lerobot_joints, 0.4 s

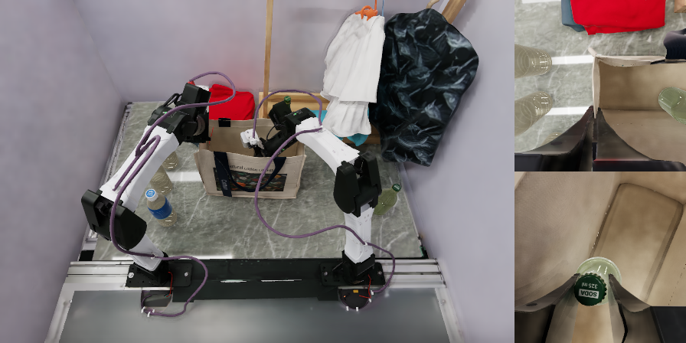R joints 29 116 103 -65 -51 -73, 312 -1 152, -28 75 -60, 95 32 -4, 32. L joints -26 93 98 -59 -16 -18, 367 173 253, 64 1 -77, -2 -100 -3, 3. Camera -176 10 961, 51 -1 -86, -1 -100 1
{"right_j1.pos": 28.6, "right_j2.pos": 116.4, "right_j3.pos": 102.6, "right_j4.pos": -65.2, "right_j5.pos": -51.4, "right_j6.pos": -73.1, "right_grip.pos": 37, "left_j1.pos": -25.6, "left_j2.pos": 93.3, "left_j3.pos": 98.3, "left_j4.pos": -58.5, "left_j5.pos": -16.4, "left_j6.pos": -17.7, "left_grip.pos": 4}

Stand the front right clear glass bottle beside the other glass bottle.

{"right_j1.pos": 28.3, "right_j2.pos": 115.2, "right_j3.pos": 106.1, "right_j4.pos": -67.0, "right_j5.pos": -52.6, "right_j6.pos": -70.9, "right_grip.pos": 0, "left_j1.pos": -25.6, "left_j2.pos": 93.1, "left_j3.pos": 97.8, "left_j4.pos": -58.5, "left_j5.pos": -16.5, "left_j6.pos": -17.9, "left_grip.pos": 0}
